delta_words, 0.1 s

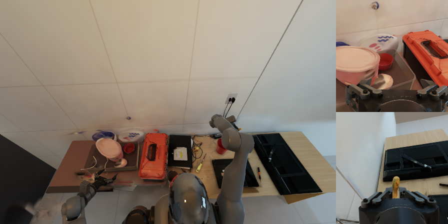R 577 937 671, 77 61 19, 9 18 -98, 14. L -410 999 357, 26 55 79, 95 0 -32, 103. Camera 1272, -1 73 68, 100 1 0

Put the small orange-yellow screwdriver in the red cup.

R left 9 down 43 away 7 tipaway 0 close 14
